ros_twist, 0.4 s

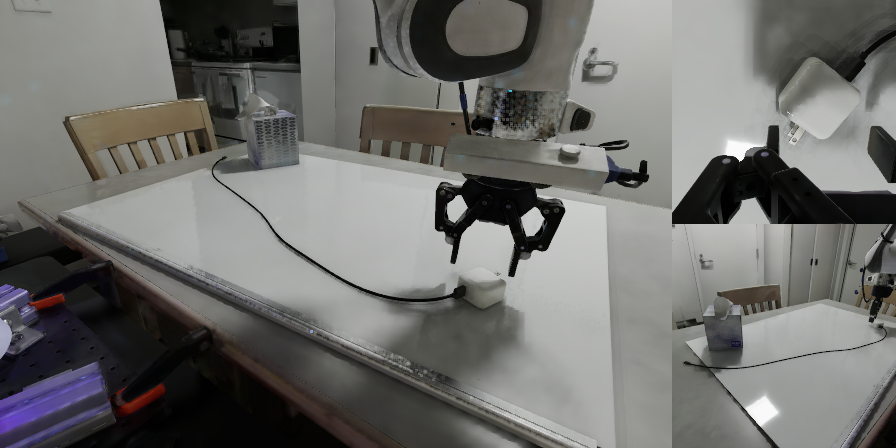R 479 -334 42, -2 2 -100, -23 97 2, 66. Camera 35 -431 302, 72 54 -44, 60 -80 -1

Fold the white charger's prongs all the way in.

twist: {linear: {x: 0.000, y: 0.000, z: -0.030}, angular: {x: 0.00, y: 0.00, z: 0.00}}
gripper: {position: 0.066}
